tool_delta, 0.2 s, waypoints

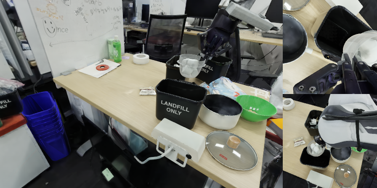R 226 193 525, -32 94 -6, -94 -33 -5, 7. Camera 468, 1 54 84, 100 -1 0

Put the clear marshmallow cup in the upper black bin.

R510523499504485538501
